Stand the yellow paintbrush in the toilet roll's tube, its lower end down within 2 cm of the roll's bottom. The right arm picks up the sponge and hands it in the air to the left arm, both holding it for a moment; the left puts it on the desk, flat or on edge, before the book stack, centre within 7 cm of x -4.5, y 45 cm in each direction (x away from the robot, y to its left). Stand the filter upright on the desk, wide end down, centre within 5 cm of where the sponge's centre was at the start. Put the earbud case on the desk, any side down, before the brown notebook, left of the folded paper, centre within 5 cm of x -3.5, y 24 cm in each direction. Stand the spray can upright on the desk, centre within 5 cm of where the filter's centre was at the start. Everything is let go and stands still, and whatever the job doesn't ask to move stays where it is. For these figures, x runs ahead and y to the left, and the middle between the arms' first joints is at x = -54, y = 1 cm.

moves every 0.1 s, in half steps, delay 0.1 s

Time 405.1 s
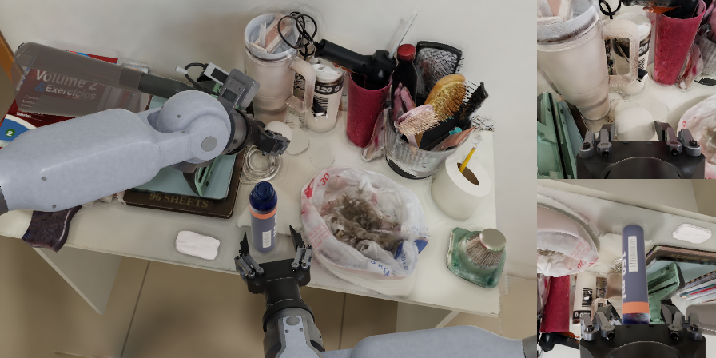C561 R499706340487542590401502485071e589633273 L502715390540579546577498436056e395635311

L412466418
L405480406
L399502407501502498490e391486424
L405516414e398494420
L400540426
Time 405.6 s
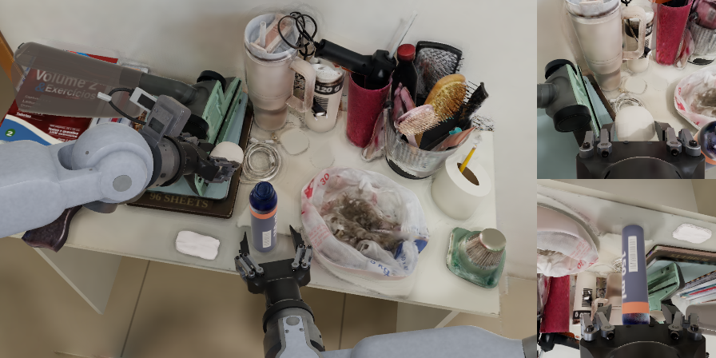C561 R499706340487542590401502485071e589633273 L479708371540578548577499436056e370628296

L404550437
L404572452
L404586460
L402600467
L402602473
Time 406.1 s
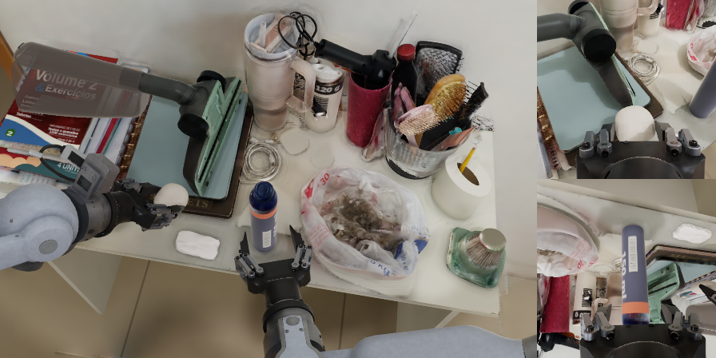C561 R499706340487542590401502485071e589633273 L455723359541577548576499435056e352634278

L423600481
L443592490
L471568494
L482550497
L496522499500500500518
